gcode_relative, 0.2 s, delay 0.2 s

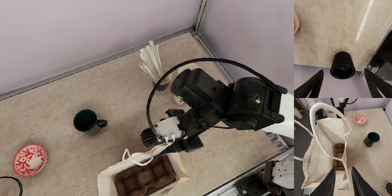R 229 -76 280, -2 69 -73, 100 -3 -5, 38. L 213 421 131, -2 1 -100, -98 -22 2, 94. Camera 153 -1 762, 39 -18 -90, -42 -91 0

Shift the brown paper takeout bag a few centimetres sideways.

T1 G91 G1 X-0.1 Y0.7 Z-0.3 A-0.1 B-0.1 C-0.1 S32.7
T2 G91 G1 X0.0 Y0.0 Z0.0 A0.0 B0.0 C0.0 S94.2
